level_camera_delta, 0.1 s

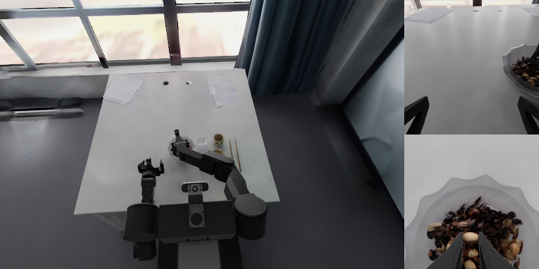R -149 1250 739, -15 83 54, 96 -1 29, 18. L -299 1195 592, -6 34 94, 100 3 5, 99. Camera 1321, 0 83 55, 100 0 0

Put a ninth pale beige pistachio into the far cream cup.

R485486499503496501495 L500500500500500500500
